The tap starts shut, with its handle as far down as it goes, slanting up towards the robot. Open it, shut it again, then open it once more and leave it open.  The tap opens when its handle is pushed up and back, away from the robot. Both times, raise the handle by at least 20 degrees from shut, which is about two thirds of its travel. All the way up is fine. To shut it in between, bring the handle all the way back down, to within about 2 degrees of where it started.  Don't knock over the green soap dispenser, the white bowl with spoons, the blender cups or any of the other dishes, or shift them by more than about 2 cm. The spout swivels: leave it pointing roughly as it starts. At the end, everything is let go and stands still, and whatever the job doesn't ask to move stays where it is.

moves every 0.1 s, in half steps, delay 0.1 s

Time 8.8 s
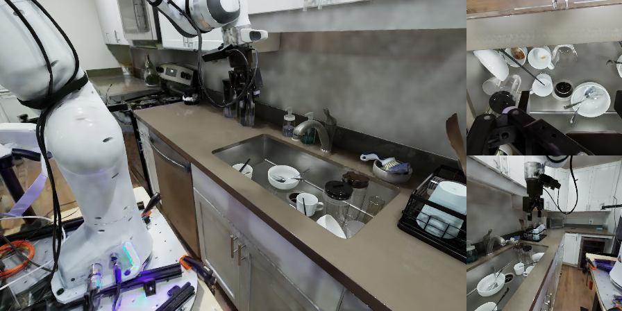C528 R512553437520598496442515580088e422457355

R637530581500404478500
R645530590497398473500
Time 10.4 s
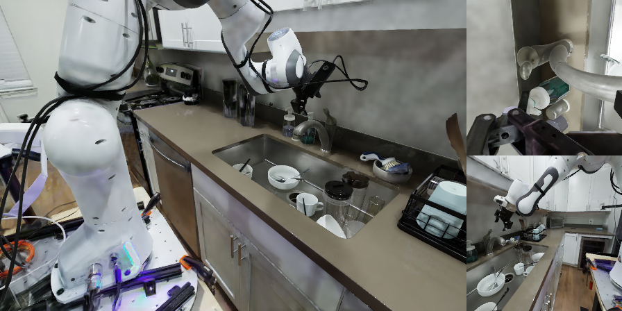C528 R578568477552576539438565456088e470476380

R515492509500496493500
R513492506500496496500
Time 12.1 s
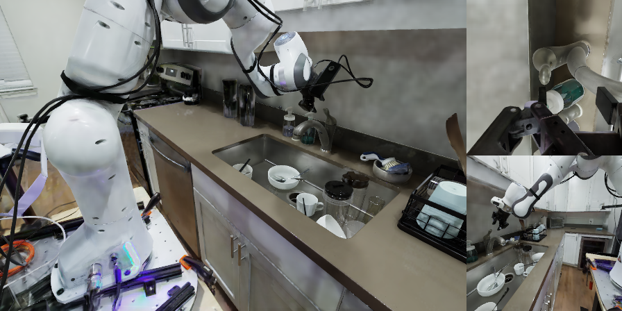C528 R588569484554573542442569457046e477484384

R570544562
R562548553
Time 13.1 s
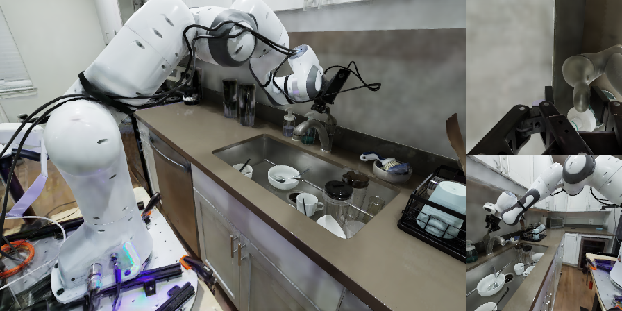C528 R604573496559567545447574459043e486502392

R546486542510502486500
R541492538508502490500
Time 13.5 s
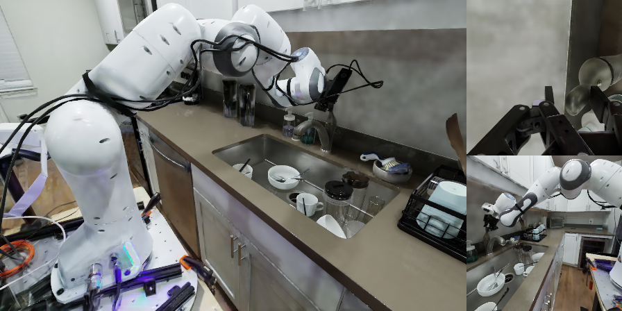C528 R608572499561563547450577461043e488508394

R516492521
R511494517
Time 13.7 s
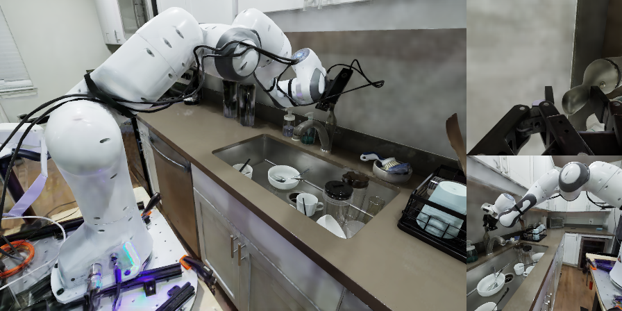C528 R609572500562563548450578462043e488509394

R496498505502502499500
R482504495
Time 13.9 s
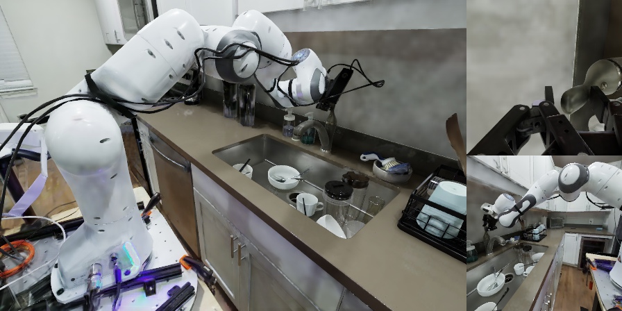C528 R609572500562562548451578462043e488509395

R482504495
R482504495
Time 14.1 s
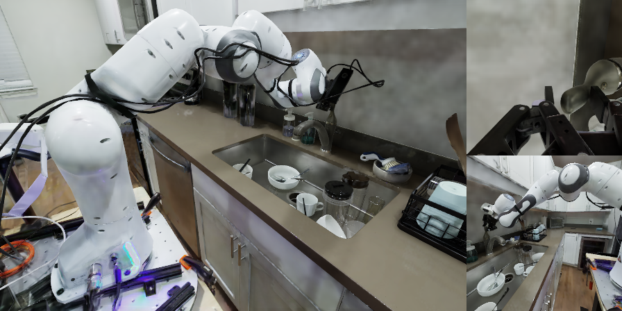C528 R609572500562561548452579462043e488509395

R482502495
R484502494
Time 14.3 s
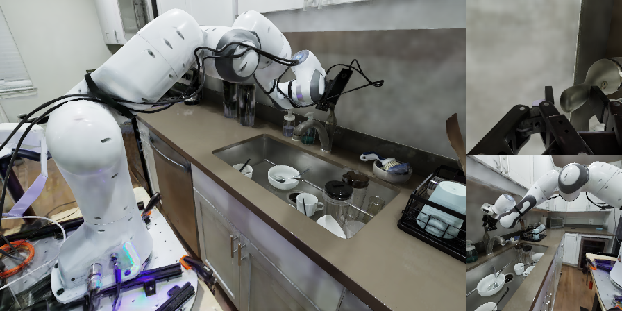C528 R609572500563561549452579462043e488509395

R486502492
R489500490
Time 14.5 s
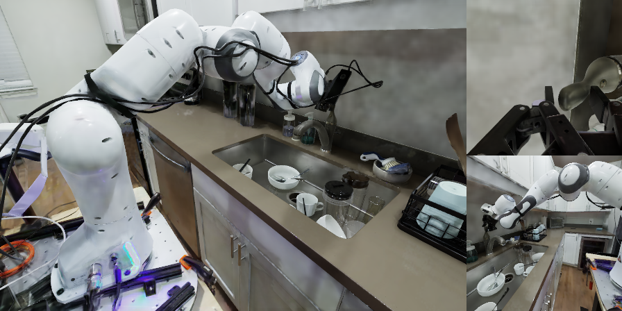C528 R608573500563561548451579463043e488509395

R492496491
R495496492
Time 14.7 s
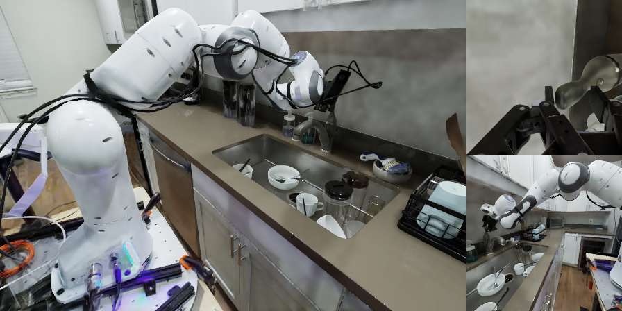C528 R607573500563561548451579463043e487508395

R497498495
hold
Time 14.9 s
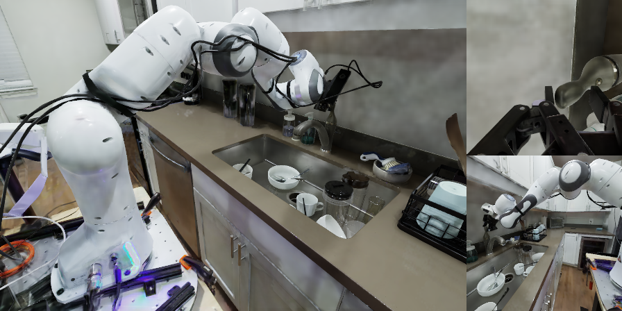C528 R607572499563562548450579463043e487507395

hold
hold
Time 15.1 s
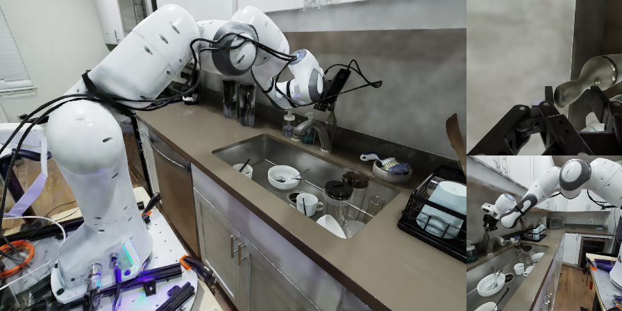C528 R607572499562562547450578463043e487506395

hold
hold
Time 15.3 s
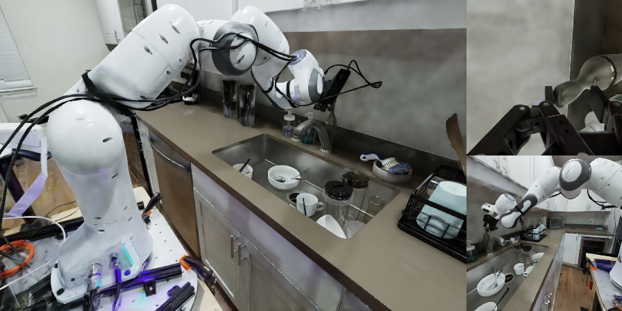C528 R606573499562562547450578463043e487506395

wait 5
R484512489494500506500
R465522475492500510500
R451532465488500515500
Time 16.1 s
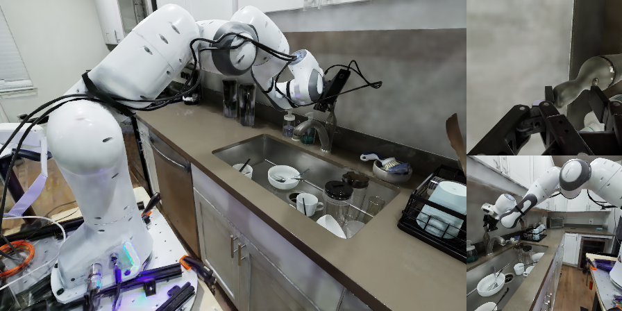C528 R606573498562563547450578462043e486505395

R439544456486500519500
R435554454485500521500
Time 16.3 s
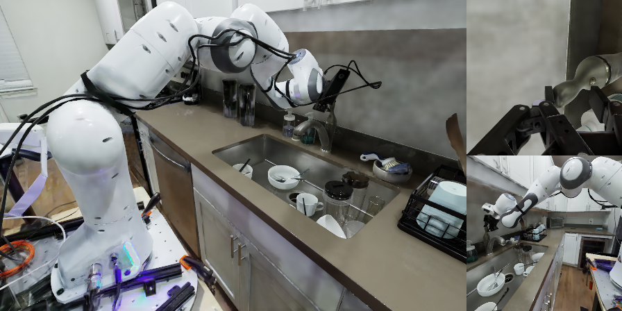C528 R604573497561565546448576461043e486503394

R434564452486500519500
R443564458487500517500
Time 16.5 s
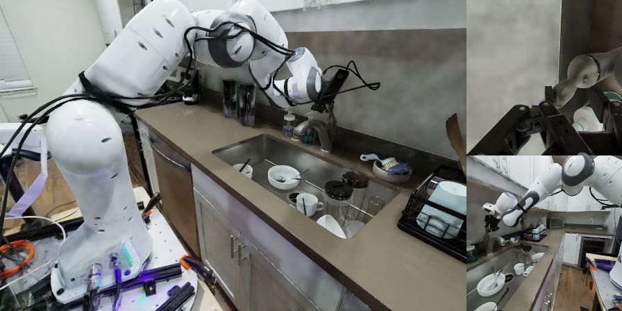C528 R602574495560567545447575460043e485501393

R450562466490500514500
R458556472493500512500
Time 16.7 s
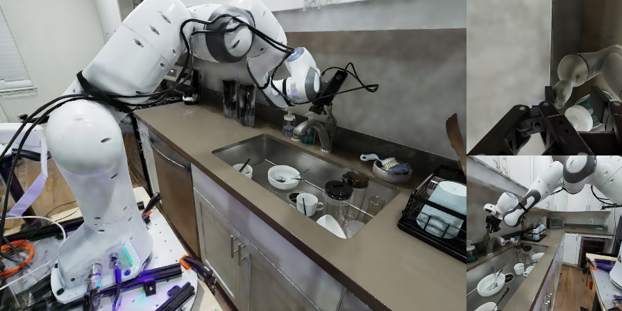C528 R599577493558569543445572458043e484499392

R467548478495500510500
R474538481495500508500
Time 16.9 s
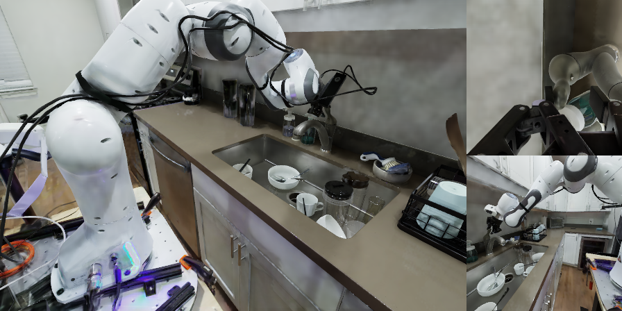C528 R598579492557570543444571458043e484498392

R479530485497500507500
R494504499497500507500
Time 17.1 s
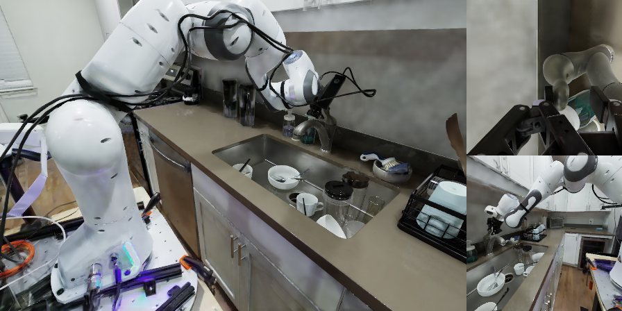C528 R597580492557571543444571457043e484498392

R510482508
R511482510
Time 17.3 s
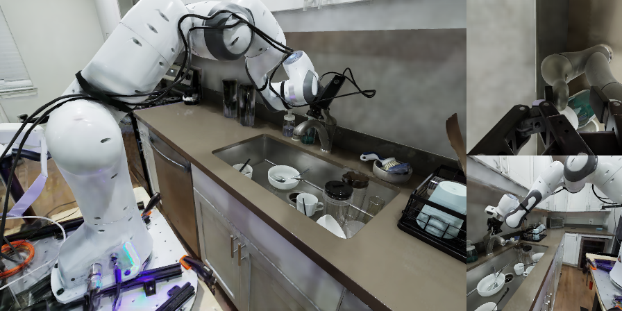C528 R597579492556572542442570457043e484498391

R511482510
R509488506
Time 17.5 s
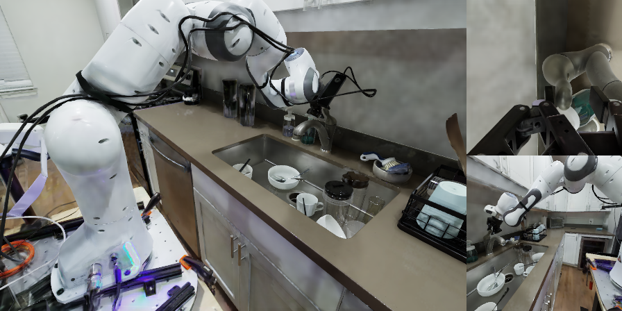C528 R598578492556572542442569458043e485498391

R506496506
R505498504
